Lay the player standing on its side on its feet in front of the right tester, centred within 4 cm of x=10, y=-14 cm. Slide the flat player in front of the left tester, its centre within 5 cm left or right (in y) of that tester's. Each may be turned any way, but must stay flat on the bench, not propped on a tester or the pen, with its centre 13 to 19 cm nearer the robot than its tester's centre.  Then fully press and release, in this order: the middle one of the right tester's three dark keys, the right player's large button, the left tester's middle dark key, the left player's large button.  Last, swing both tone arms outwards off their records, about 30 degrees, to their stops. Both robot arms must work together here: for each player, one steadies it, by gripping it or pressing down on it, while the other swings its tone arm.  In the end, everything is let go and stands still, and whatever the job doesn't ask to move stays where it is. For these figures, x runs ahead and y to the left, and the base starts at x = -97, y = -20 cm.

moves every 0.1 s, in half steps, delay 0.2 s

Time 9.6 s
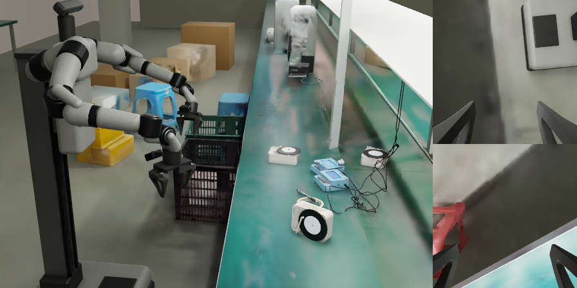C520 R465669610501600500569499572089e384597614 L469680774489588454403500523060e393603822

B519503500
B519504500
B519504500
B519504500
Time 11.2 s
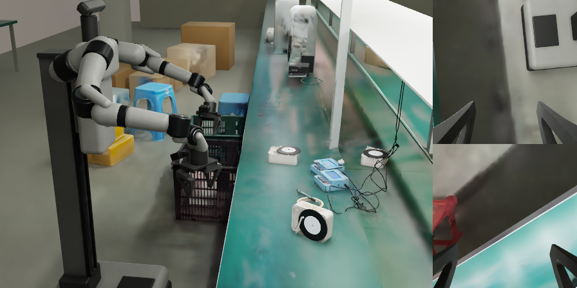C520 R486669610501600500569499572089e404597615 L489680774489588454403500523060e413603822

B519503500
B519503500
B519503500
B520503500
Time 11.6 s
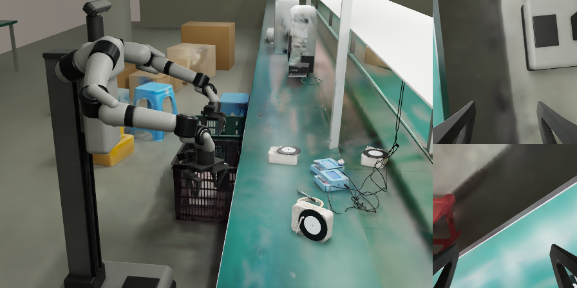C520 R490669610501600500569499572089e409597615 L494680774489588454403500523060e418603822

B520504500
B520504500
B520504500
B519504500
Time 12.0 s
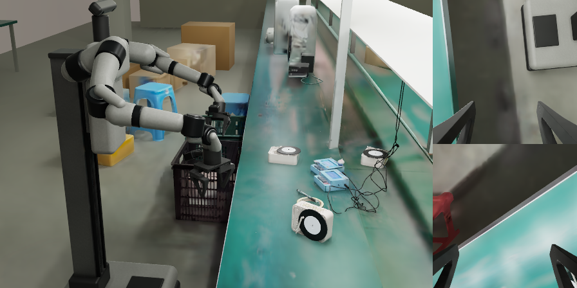C520 R496669610501600500569499572089e415597615 L499680774489588454403500523060e423603822

B519503500
B519503500
B519503500
B520503500
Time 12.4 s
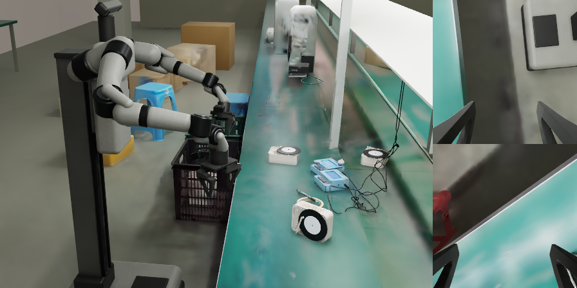C520 R501669611501600500569499572089e420597615 L504680774489588454403500523060e428603822

B520504500
B520504500
B519504500
B519503500
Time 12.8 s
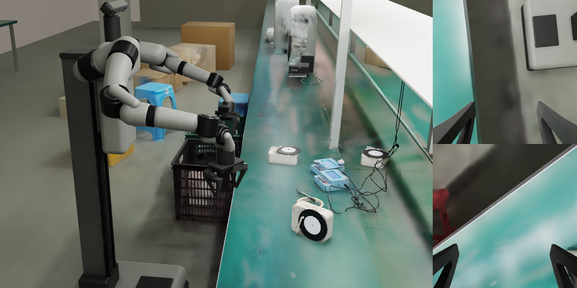C520 R506669611501600500569499572089e425597615 L510680774489588454403500523060e433603822

B519503500
B519503500
B520504500
B520504500
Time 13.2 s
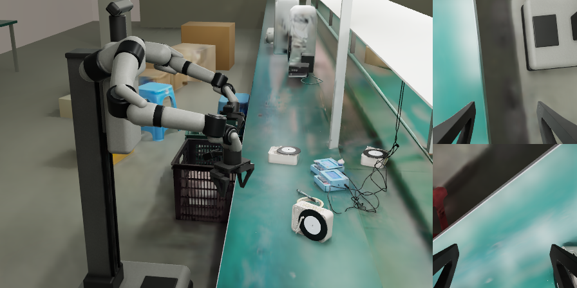C520 R511669611501600500569499572089e430597615 L515680774489588454403500523060e438603822

B520504500
B520503500
B519503500
B519503500
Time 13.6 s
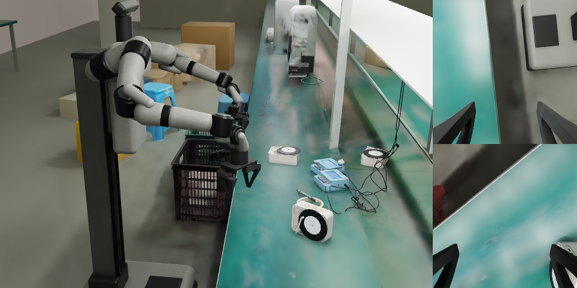C520 R516669611501600500569499572089e435597615 L520680775489588454403500523060e444603823

B519504500
B519504500
B519504500
B520503500
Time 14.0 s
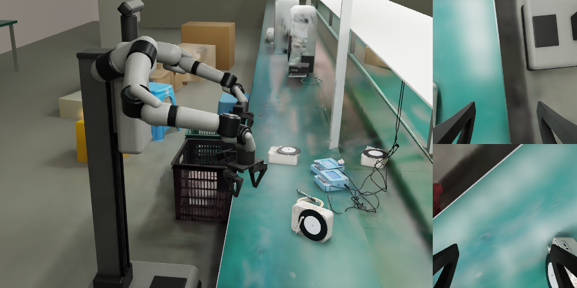C520 R521669611501600500569499572089e440597615 L525680775489588454403500523060e449603823

B520503500
B520503500
B520503500
B519504500
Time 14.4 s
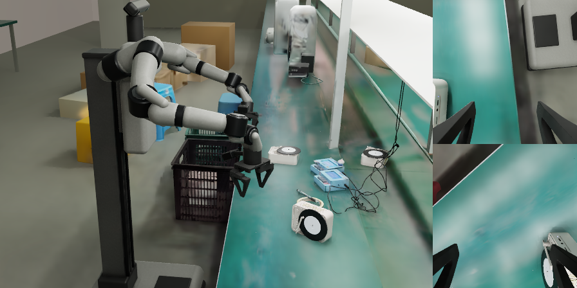C520 R526669611501600500569499572089e444597615 L529680775489588454403500523060e453603823

B519504500
B519504500
B519503500
B520503500
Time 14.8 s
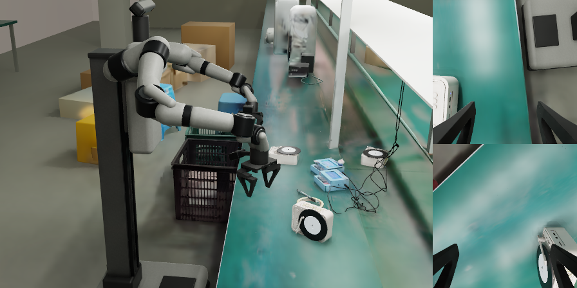C520 R531669611501600500569499572089e449597615 L534680775489588454403500523060e458603823

B520503500
B520504500
B519504500
B519504500
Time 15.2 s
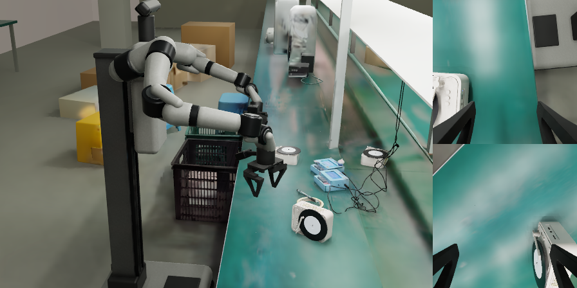C520 R536669611501600500569499572089e455597615 L540680775489588454403500523060e464603823

B519503500
B519503500
B520503500
B520504500
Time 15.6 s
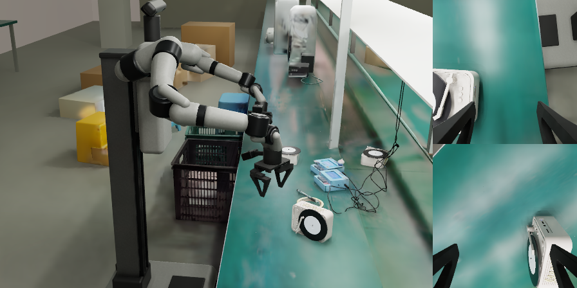C520 R541669611501600500569499572089e460597615 L545680775489588454403500523060e469603823

B520504500
B520504500
B519503500
B519503500
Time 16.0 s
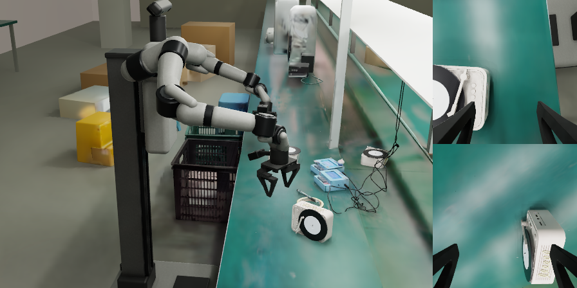C520 R547669611501600500569499572089e465597615 L550680775489588454403500523060e474603823

B519503500
B519504500
B520504500
B520504500
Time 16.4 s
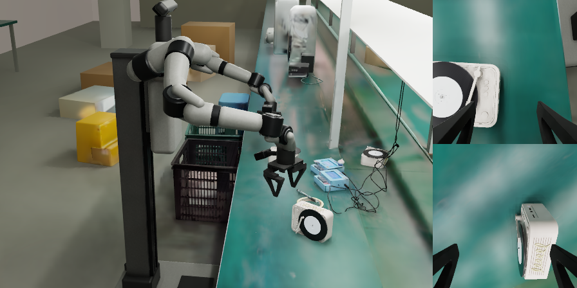C520 R551669611501600500569499572089e470597615 L555680775489588454403500523060e479603823

B520503500
B519503500
B519503500
B519504500
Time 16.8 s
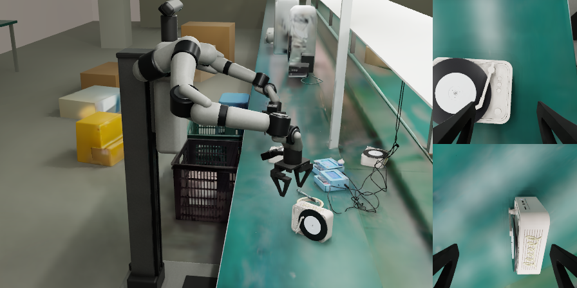C520 R557669611501600500569499572089e475597615 L560680775489588454403500523060e484603823

B519504500
B520504500
B520503500
B520503500
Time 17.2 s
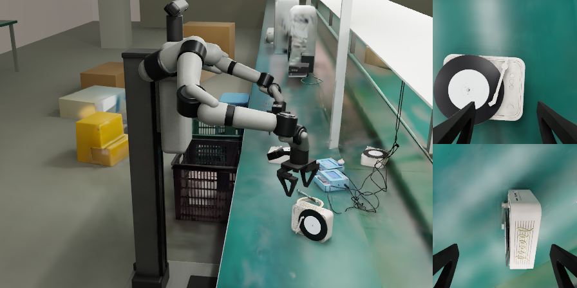C520 R561669611501600500569499572089e480597615 L565680775489588454403500523060e488603823

B520503500
B519504500
B519504500
B519504500
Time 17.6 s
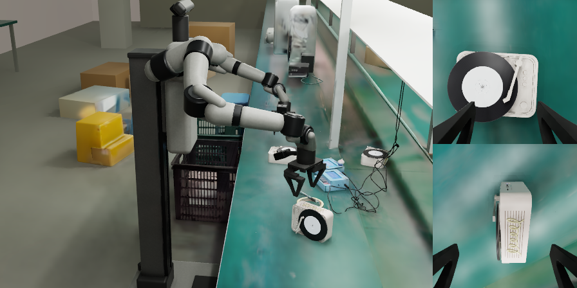C520 R567669611501600500569499572089e486597615 L570680775489588454403500523060e494603823

B519503500
B519503500
B515502500
B510502500
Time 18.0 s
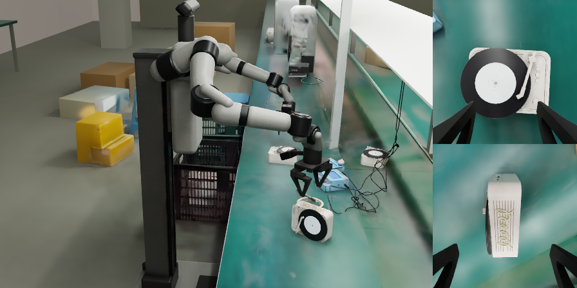C520 R572669611501600500569499572089e490597616 L575680775489588454403500523060e499603823

B505501500
hold
hold
hold
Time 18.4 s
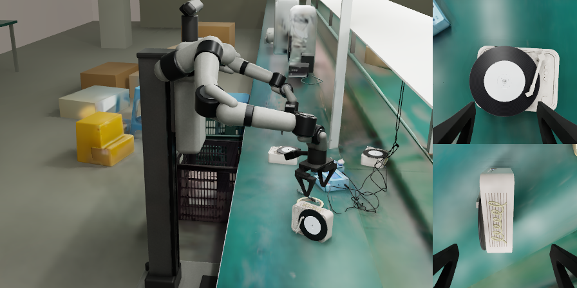C520 R574669611501600500569499572089e493598616 L578680775489588454403500523060e501603823

R503518490
R505536481
R507548477500500502500
R510548482
R507558495
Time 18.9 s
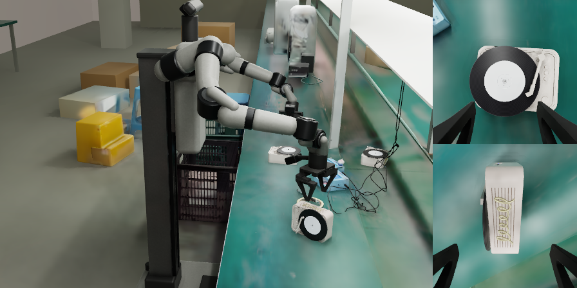C520 R574673608500600498569501572089e495600617 L578680775489588454403500523060e501603823

R509560505
R504554512504498497492
R495552511504500501492
R495534507502500502488
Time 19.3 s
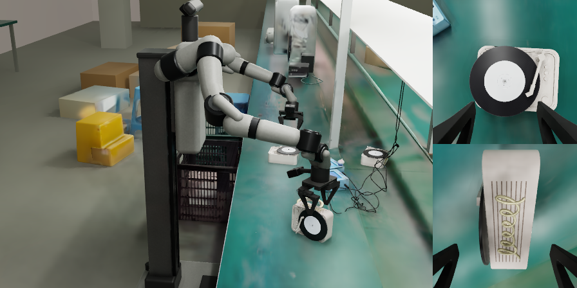C520 R576684605501600498568501573086e500606621 L578680775489588454403500523060e501603823

R499518504502500500492
R501508504502500500460
R498508502502500500460
R497506505502500500460
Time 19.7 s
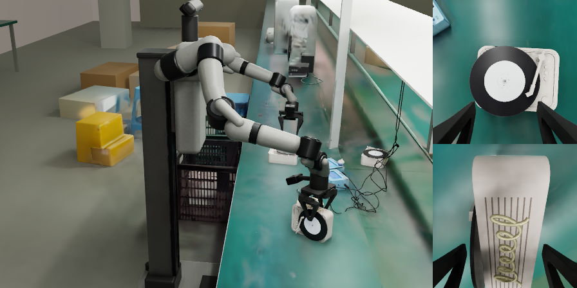C520 R576688606501600499568501573060e501609623 L578680775489588454403500523060e501603823

R498504502502500500460
R496506503500500502460
R498504502502500500460
R498496502
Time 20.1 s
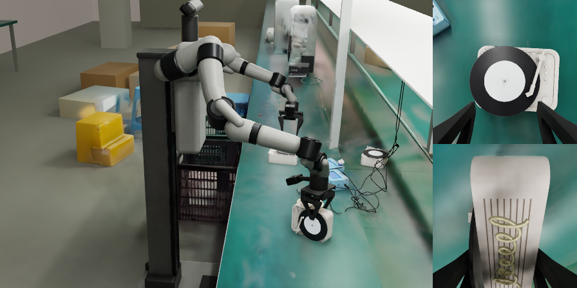C520 R575689606501600499568501573049e501609623 L578680775489588454403500523060e501603823

R498488502
R498468502
R500450498
R505436491
R506432487
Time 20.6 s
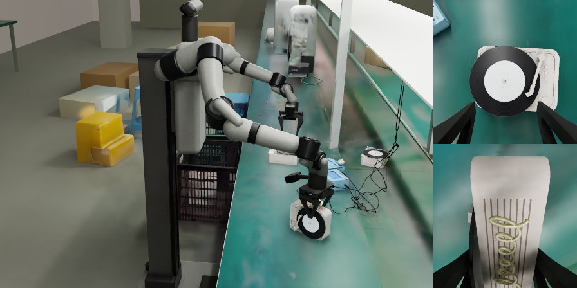C520 R574686608499600502568499573049e500607622 L578680775489588454403500523060e501603823

R508452489
R509472491
R503490495
R503492495
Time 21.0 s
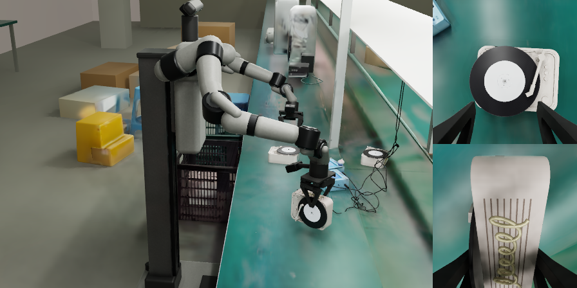C520 R575678607500600501568499573049e498603619 L578680775489588454403500523060e501603823

R503492495
R503492495
R504492497
R504492497
R502494498
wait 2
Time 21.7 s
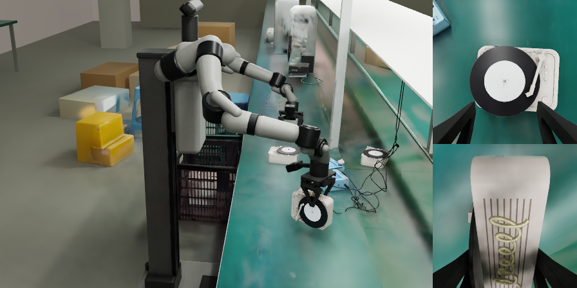C520 R575677606500600500568500573049e498603619 L578680775489588454403500523060e502603823

hold
B501506500
B502510500
B502515500
B502517500
B502518500
B502518500
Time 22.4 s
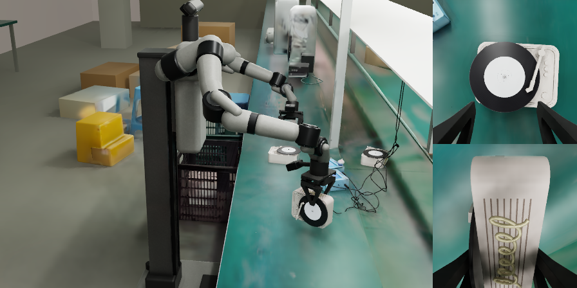C520 R575677609501600500568500573049e498602622 L578680778489588454403500523060e502603826

B502518500
B502518500
B502518500
B502518500
